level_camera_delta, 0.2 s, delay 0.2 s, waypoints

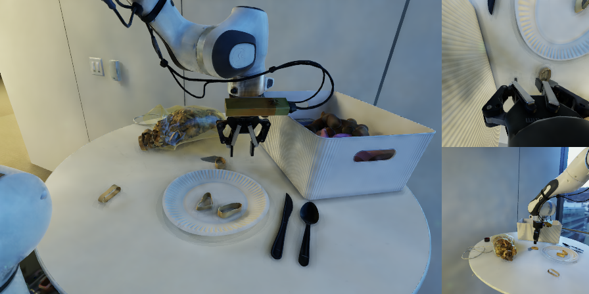R 68 310 608, 3 100 6, -100 4 -9, 52. Camera 346, 2 44 90, 100 -4 0

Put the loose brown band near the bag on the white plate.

R457483490499502500499
